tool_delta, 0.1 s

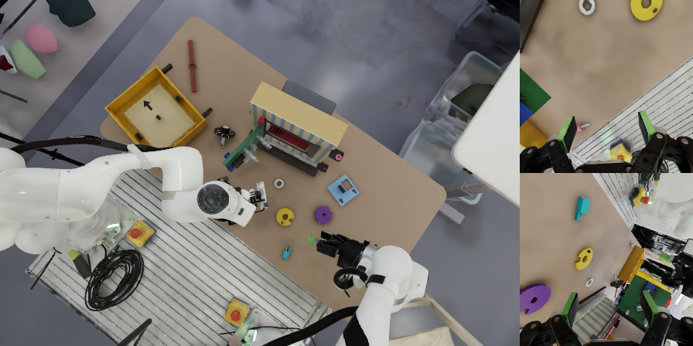R 173 1132 -51, -79 51 35, -58 -80 -14, 81. L -96 1103 60, 3 100 4, 25 3 -97, 81. Camera 1267, 0 99 14, 100 0 0

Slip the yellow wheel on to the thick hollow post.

R500496514508507493500 L479476489501500500500
